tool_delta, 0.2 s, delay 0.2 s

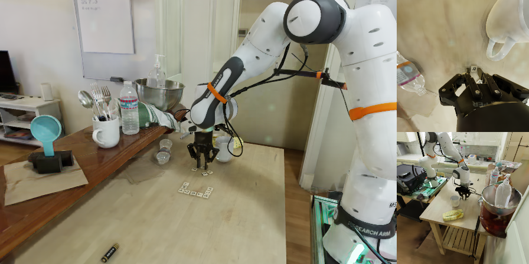R 36 503 884, 1 100 1, 91 -1 -41, 31. Camera 517, 1 37 93, 100 -4 0

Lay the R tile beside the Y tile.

R501500501500500500498
